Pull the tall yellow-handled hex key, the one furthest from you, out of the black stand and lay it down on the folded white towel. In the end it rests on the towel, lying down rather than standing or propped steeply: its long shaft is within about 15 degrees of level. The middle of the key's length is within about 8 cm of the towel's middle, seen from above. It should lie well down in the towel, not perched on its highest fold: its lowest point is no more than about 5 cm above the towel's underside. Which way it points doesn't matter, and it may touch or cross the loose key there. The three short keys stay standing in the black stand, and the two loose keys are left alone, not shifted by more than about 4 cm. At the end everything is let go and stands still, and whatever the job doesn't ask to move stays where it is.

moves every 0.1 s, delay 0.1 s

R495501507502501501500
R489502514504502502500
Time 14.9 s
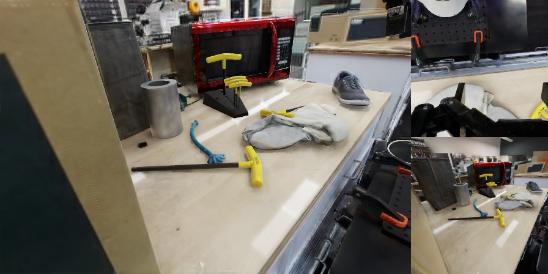C530 R582514345505596474423487438088e669440285

R475504533510505504500
R464507549515507505500
R455509563520510505500
R451510571522511505500
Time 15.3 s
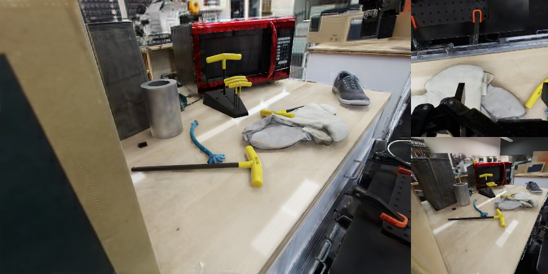C530 R575514353497599484421488440088e667438286

R449509574522512505500
R448508575522512505500
R447507576522512505500
R445506576522512506500
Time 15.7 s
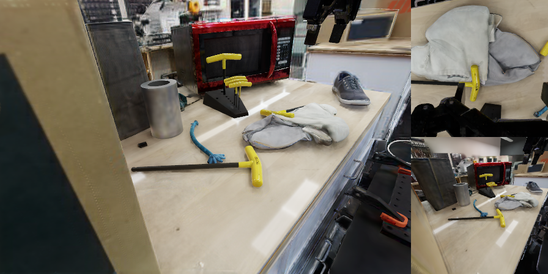C530 R560518373489599508415495447088e657433290

R444507576521511506500
R443507576521511507500
R443507576521511507500
R441508576521512507500
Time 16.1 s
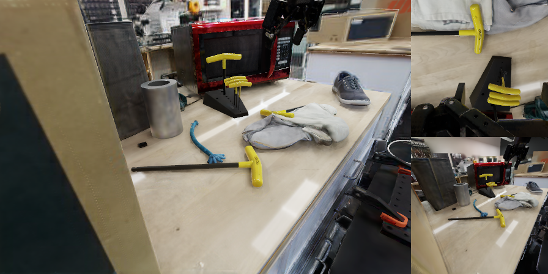C530 R546520395484593533410500456088e643429298

R441508575520511508500
R439508573519511509500
R444507566516509509500
R449505559514508509500
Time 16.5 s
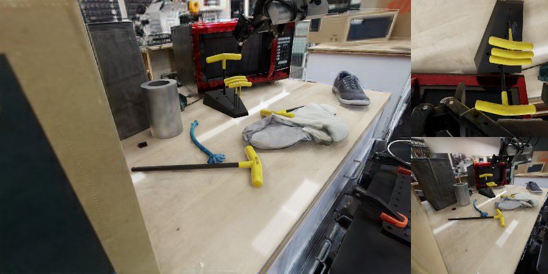C530 R532522415484582555406505466088e628427312

R458502546510506509500
R467500535507504507500
R479498523504503505500
R487496515502503502500
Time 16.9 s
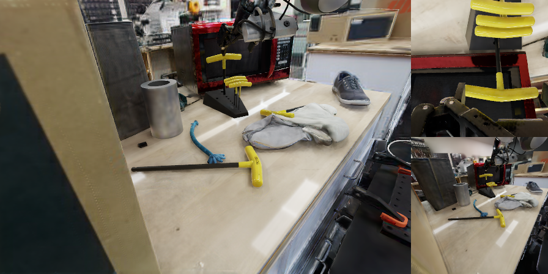C530 R521525427481574564404501471088e622429327

R493494510502502501500
R496494507
R498495506
R499496506
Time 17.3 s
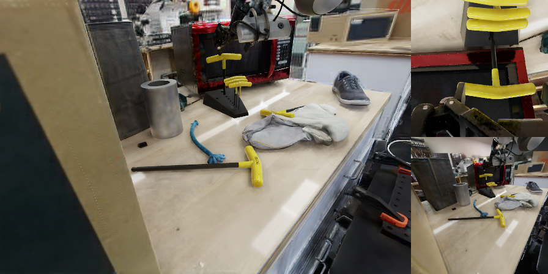C530 R519524428480574565404500471088e621429330

R499497505
R499498504
R500500502
hold
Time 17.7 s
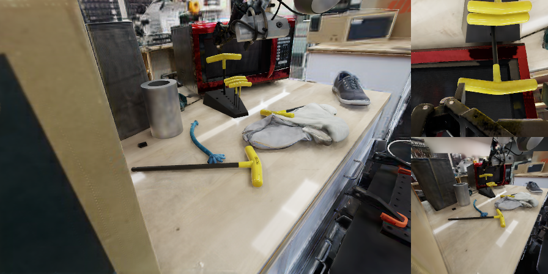C530 R519523430481573566404500473088e621429331

hold
hold
hold
hold
R498508504500501500487
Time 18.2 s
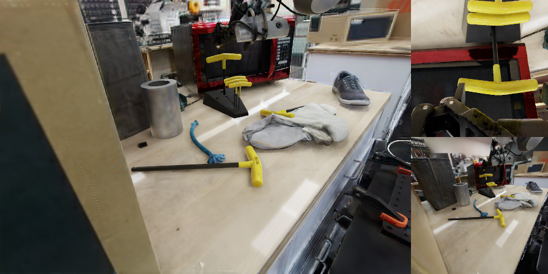C530 R519524430482573566404500473088e620429331

R495517509500502500487
R491529515500502500463
R488538520499502500473
R485540521498502500474
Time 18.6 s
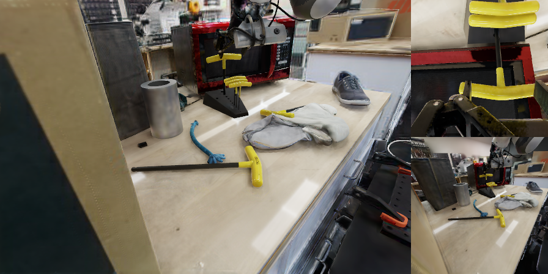C530 R519528432483572567403501475070e619431335

R485537521498502501473
R486531520499501501484
R488524517499501501492
R491519514
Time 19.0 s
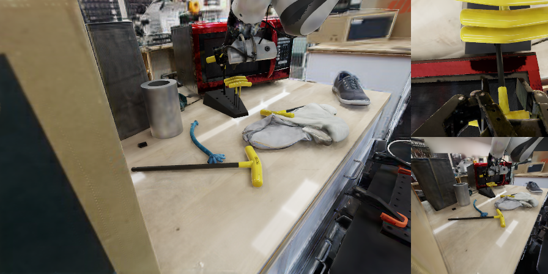C530 R516538438484573567403500477037e616435346

R492514511
R494511508500500499494
R495510507500499499494
R495509506
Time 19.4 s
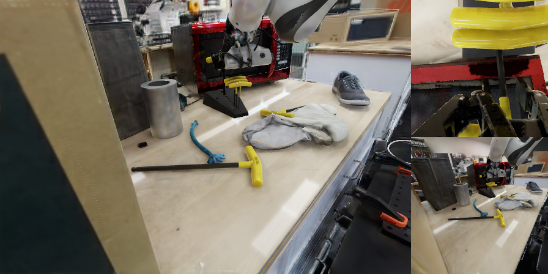C530 R515542442484573566403500477034e615438351

R496509506
R496510506
R497508504
R497506502
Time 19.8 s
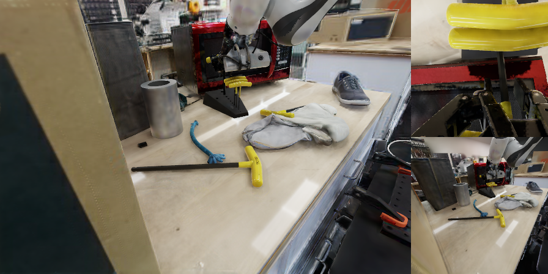C530 R514544444484573566403500477031e614440354

R497503500
R497502499
R498501498
R499501498
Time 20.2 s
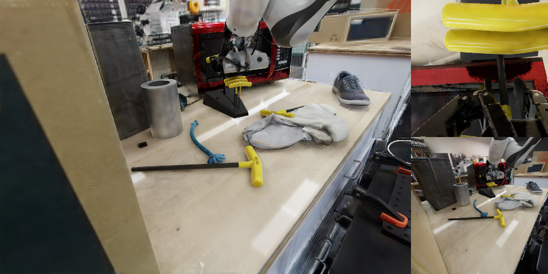C530 R514545444484573566403500477031e613440354

hold
hold
hold
hold
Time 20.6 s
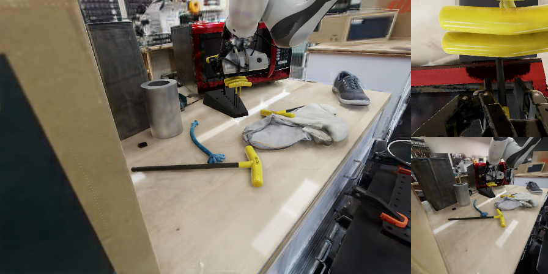C530 R514545444484573566403501476032e612440354

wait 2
R500500499500500501469
R500500499500500501469
R500500499500500500472
R500500499500500500483
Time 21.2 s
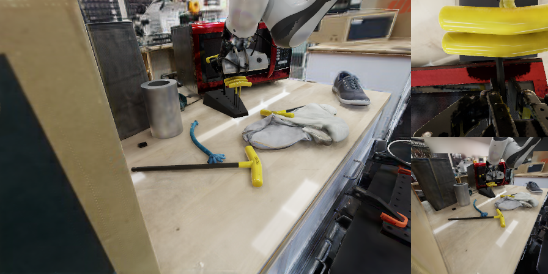C530 R514545444484573566403500477014e612440354

R500500499500500500491
R500500499500500500491
R500500499500500500491
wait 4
R500496500
R500492500
R501480500
R501469500
R501459500
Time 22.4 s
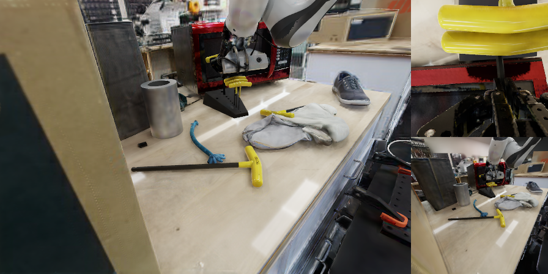C530 R513544444484573566403500477010e613440353

R501452499
R503449498
R505448498499498498491
R511439495494498496491
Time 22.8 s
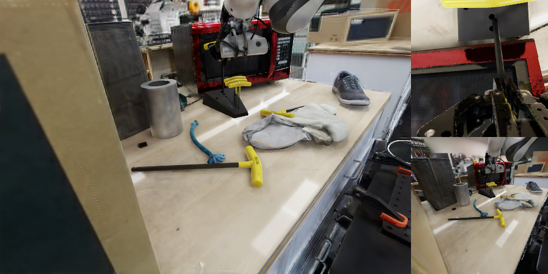C530 R512532444484573567403499478010e615437348

R516431491490498494491
R524430484485497492491
R531435477482496490491
R537457469479495488491
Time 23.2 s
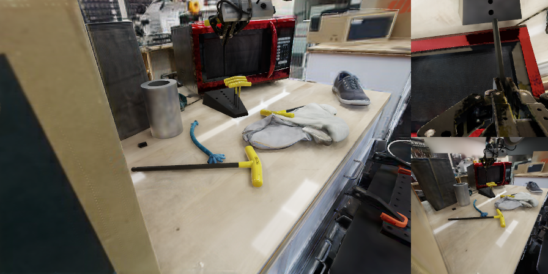C530 R515514442485580558403498477010e618432339

R540477464476495488491
R539498462475494488491
R537510463475494490491
R528512471480495492491
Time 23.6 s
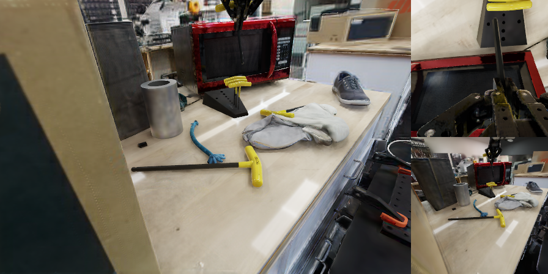C530 R526507432493592538403503475010e621429330

R528514471480495493491
R529514469479495493491
R526510473481495494491
R527510472481495494491
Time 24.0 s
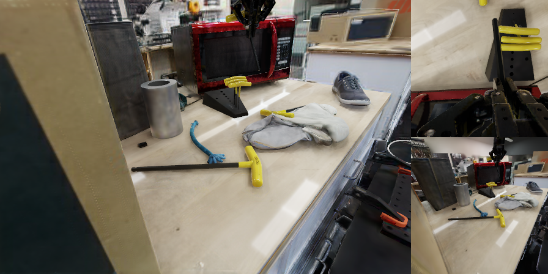C530 R535513425500598520404506472010e622429330

R529511469479495494491
R525509472481495495491
R526510471480495496491
R527512469478495495491
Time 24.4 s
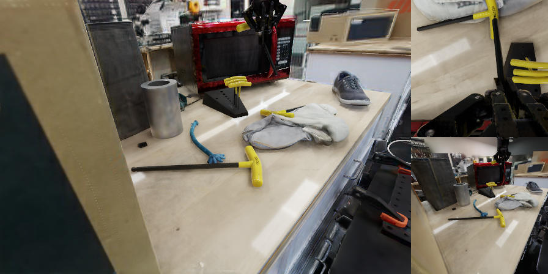C530 R543517417507600504405508469010e622429330

R523512472480496496491
R523514471478496496491
R524515468477496496491
R521512472479496497491
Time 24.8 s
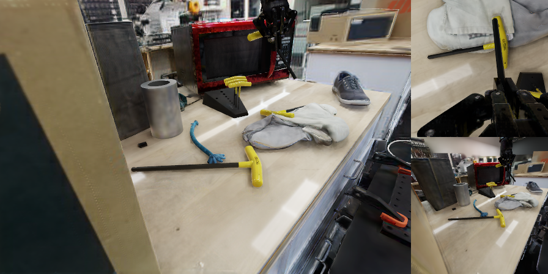C530 R552522410514598487406509466010e622429332

R522513471478496497491
R524514468476496497491
R520511471479496498491
R521514471478496498491
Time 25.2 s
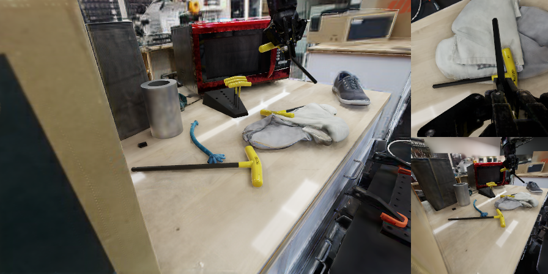C530 R560527402520593470407508463010e622430336

R523517469477496497491
R521516470478497498491
R519522472479497498491
R518526473479497498491
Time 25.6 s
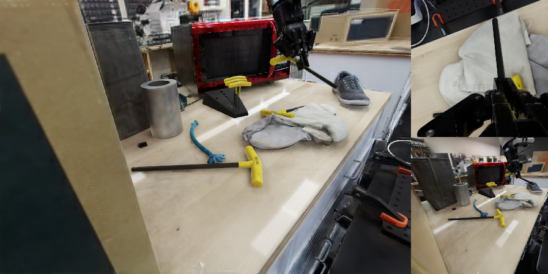C530 R567533396527586456409507460010e622432342

R517529473479497498491
R512521479483498499491
R509520484486498500491
R507516487488498501491
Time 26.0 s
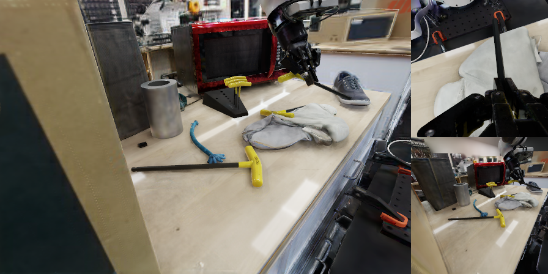C530 R572543390530577444409505458010e621435348

R506514489490498501491
R506513490491498501491
R505511492492498501491
R504509493493498501491
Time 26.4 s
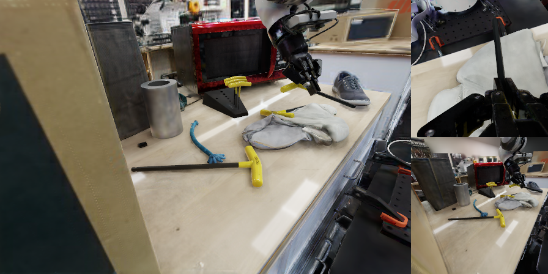C530 R574549387531573439409504458010e621437353

R503507495494497501491
R503506495495497502491
R502506495495497502491
R502506496495497502491
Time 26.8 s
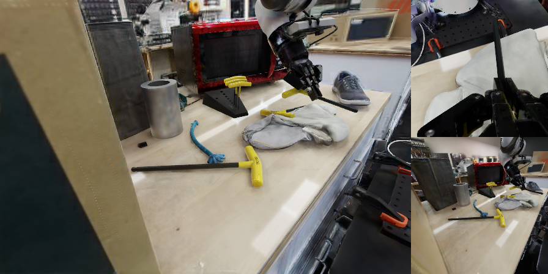C530 R575552386532570436409503458010e620439356

R502505496496498502491
R501503497496498502491
R500501498497498502491
R500499498497498502491
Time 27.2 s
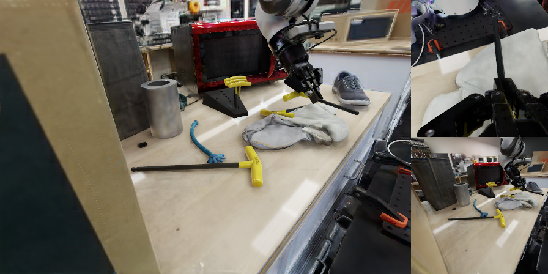C530 R576553386532569435409503458010e620440357

R499498498498498502491
R499498499498498502491
R499498499498498502491
R499498499498498502491
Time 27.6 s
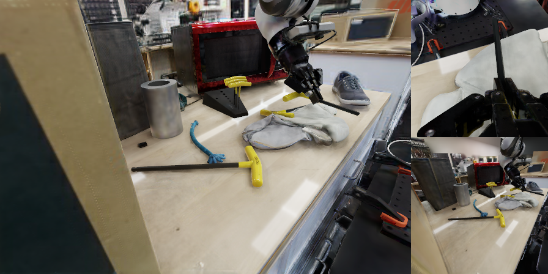C530 R576554385533569435410502457010e620440357

R500498499
R500498499
R500498499
R499498499
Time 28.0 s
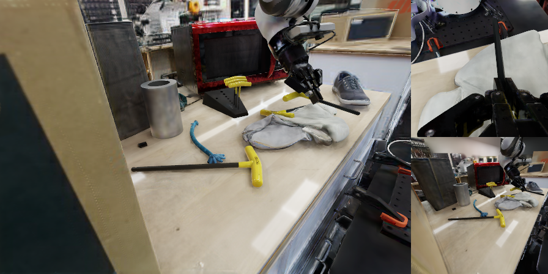C530 R576554385533569435411500455010e620440357

R499498499
R499498499
R499498499
hold
hold
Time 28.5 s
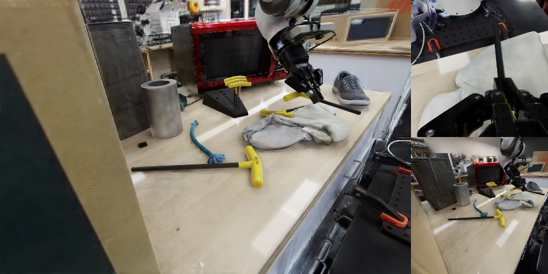C530 R576553385533568435411500455010e620440357

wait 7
R500506501
R500511501
R500515502
R500514502
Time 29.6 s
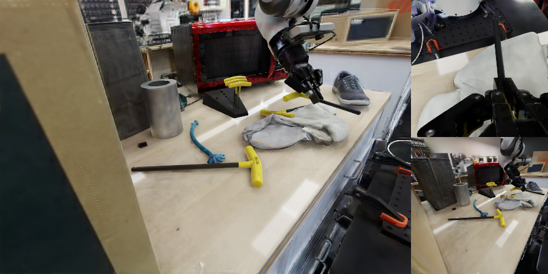C530 R576554385533567434410499455010e620440358

R499514503
R498514505
R498515506
R498515506503500500491
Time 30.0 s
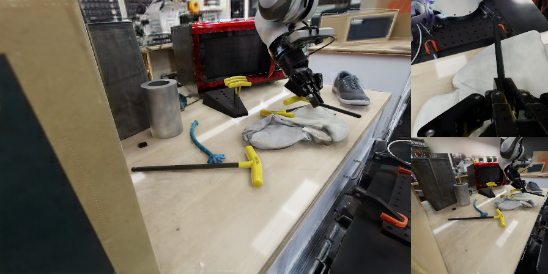C530 R576556384532566432410499456010e620442359

R499515506503500500491
R499514506503500500491
R499512506504500500491
R499510506504499500491
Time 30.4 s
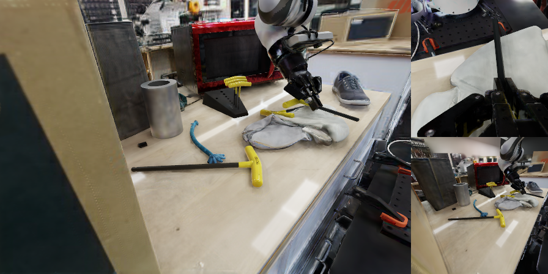C530 R576558384532566432410498456010e619443361

R500508506504499500491
R500507506504499500491
R500507506504499500491
R500507506504499500491
R502506505503499499491
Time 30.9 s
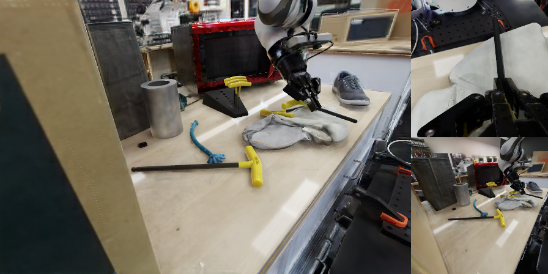C530 R575559385532567432410498456010e619443361

R502504503
R502503501
hold
hold
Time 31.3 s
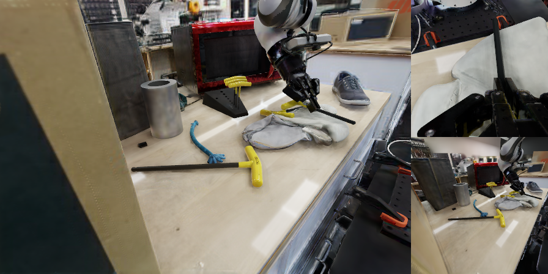C530 R575560386532568434411499455010e619443361

hold
hold
R500500499500500500514
R500500499500500500514
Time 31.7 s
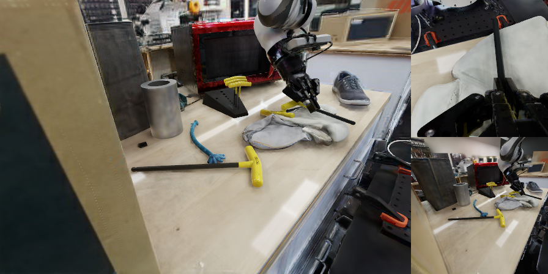C530 R575561386533568434410500456010e619443361

R500500499500500500514
hold
hold
hold
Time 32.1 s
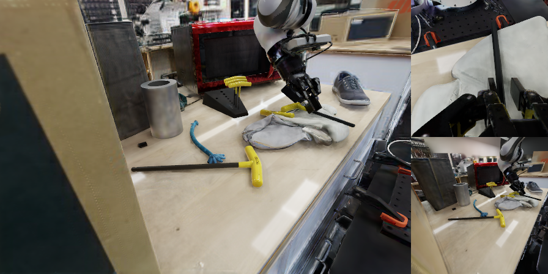C530 R575561386533568434410500456023e619443361

hold
hold
hold
hold
hold
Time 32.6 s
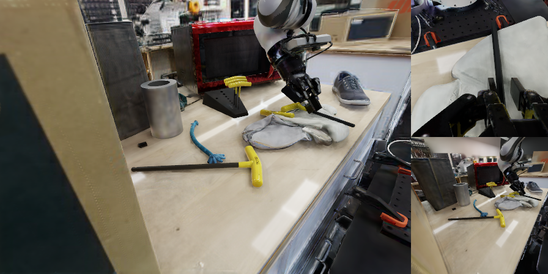C530 R575561386533568434410500456023e619443361

R500494501500500500508
R499488503500500500508
R497473507500500500527
R494458512500500500521
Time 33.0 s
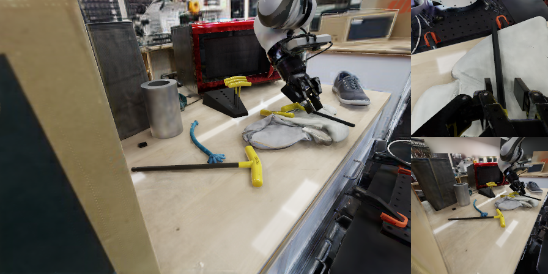C530 R575560386533568434410500456033e619443361

R493443515500500500540
R491436516499500500532
R491441512499501501535
R491450508498501501525
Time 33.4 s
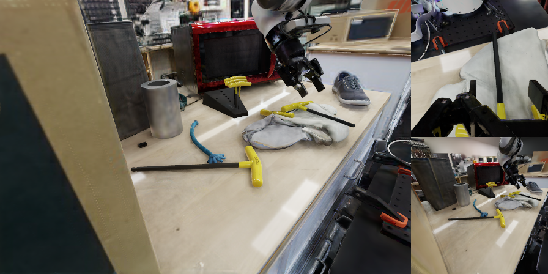C530 R574548391534569436411502455068e619441358

R493467503497501501515
R495480500497501501505
R496488498496501501500
R496491497496501501500
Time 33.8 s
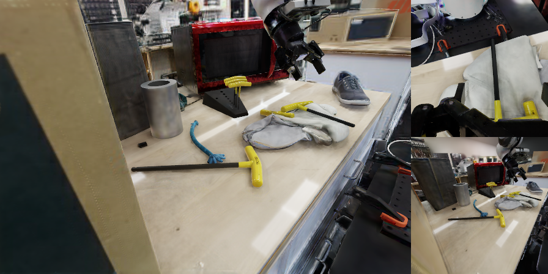C530 R573540393534570437411502455089e619440356

R496491497496501501500
R496491497496501501500
R497493498497501501500
R498496500
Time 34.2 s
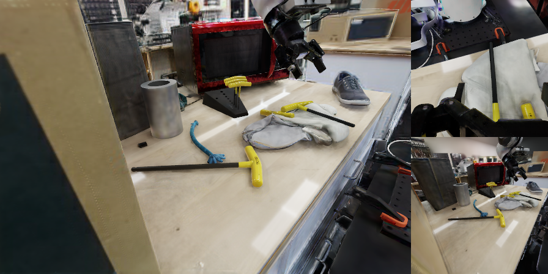C530 R573538392533569435410501455089e619440356

hold
hold
hold
hold
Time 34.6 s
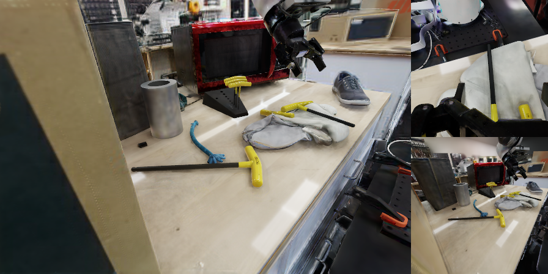C530 R572537392532568434410500456089e619440357

hold
hold
hold
hold
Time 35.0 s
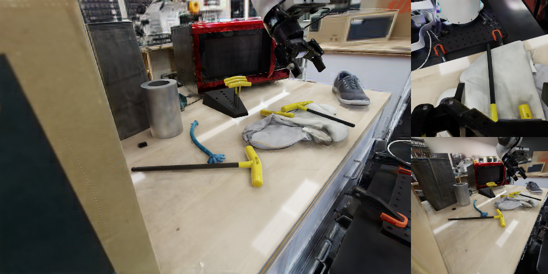C530 R572538392532568434410500456089e619440357

hold
hold
hold
hold
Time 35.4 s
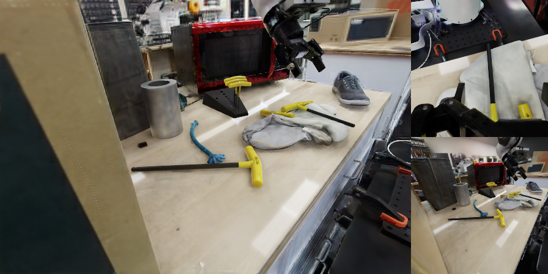C530 R572538392532568434410500456089e619440357

hold
hold
hold
hold
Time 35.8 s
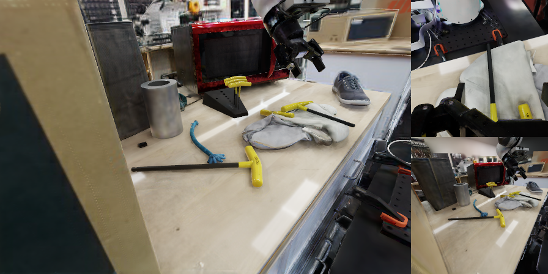C530 R572538392532568434410500456089e619440357

hold
hold
hold
hold
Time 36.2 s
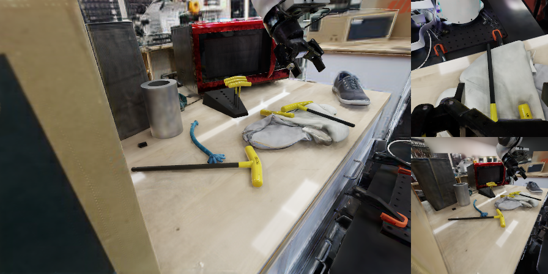C530 R572538392532568434410500456089e619440357

done
